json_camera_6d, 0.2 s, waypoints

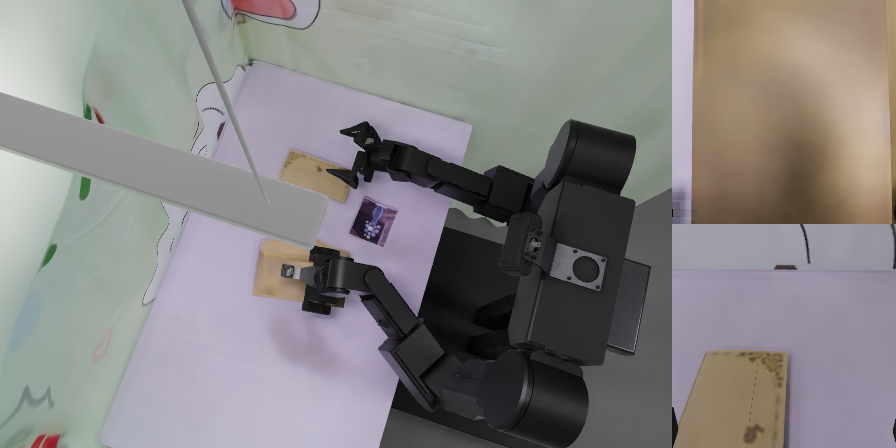R 5 -169 1330, -90 -20 39, 31 -92 25, 99. L -60 135 1316, -43 16 89, 13 -96 24, 99. Camera 1334, 0 -25 -97
{"right": {"position": [0.005, -0.169, 1.330], "rotation": [-0.310, -0.341, -0.887, 0.310, -0.918, 0.245], "gripper": 0.099}, "left": {"position": [-0.060, 0.135, 1.316], "rotation": [-0.895, -0.219, -0.388, 0.131, -0.962, 0.240], "gripper": 0.099}}

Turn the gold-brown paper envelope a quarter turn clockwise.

{"right": {"position": [0.005, -0.169, 1.330], "rotation": [-0.310, -0.341, -0.887, 0.310, -0.918, 0.245], "gripper": 0.099}, "left": {"position": [-0.058, 0.137, 1.325], "rotation": [-0.900, -0.211, -0.381, 0.131, -0.966, 0.224], "gripper": 0.100}}
